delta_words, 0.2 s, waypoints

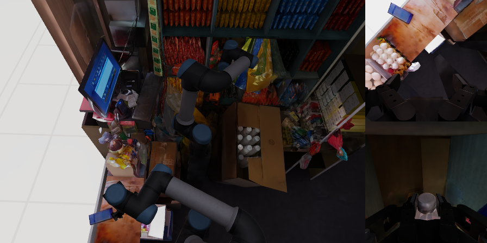R 345 1142 1318, 29 20 94, 96 0 -29, 30. L -246 1147 214, -2 100 1, 70 1 71, 85. Camera 1805, 0 86 52, 100 0 0

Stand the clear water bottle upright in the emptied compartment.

R down 14 away 1 tipaway 0 close 30 L right 0
